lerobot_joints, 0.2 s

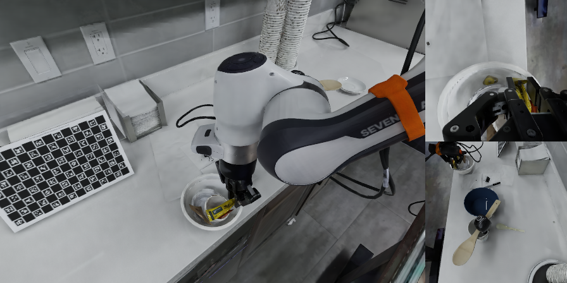R joints 41 19 0 -114 4 129 -45, 435 396 67, -9 1 -100, -99 10 10, 23. Camera 256 618 570, 53 -43 -73, -63 -78 1
{"j1.pos": 40.7, "j2.pos": 18.8, "j3.pos": 0.3, "j4.pos": -114.0, "j5.pos": 4.1, "j6.pos": 129.1, "j7.pos": -44.8, "grip.pos": 27}

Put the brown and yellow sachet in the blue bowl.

{"j1.pos": 40.6, "j2.pos": 17.7, "j3.pos": 0.2, "j4.pos": -113.3, "j5.pos": 4.0, "j6.pos": 127.2, "j7.pos": -44.8, "grip.pos": 0}
